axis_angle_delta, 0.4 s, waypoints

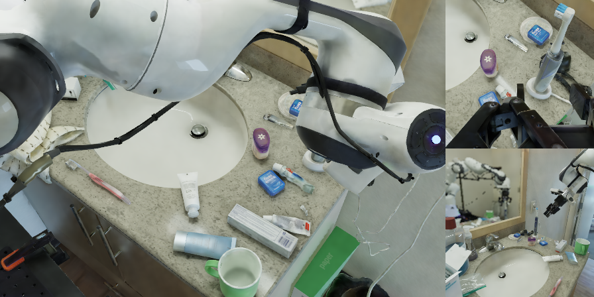R 675 -249 200, 41 52 -75, 79 -62 1, 55. Camera 132 -474 874, 44 41 -80, 68 -74 0

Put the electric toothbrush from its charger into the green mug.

position: 2.8 0.0 -0.5; rotation: 0.90 -0.30 -0.33 4.5; gripper: 5.6
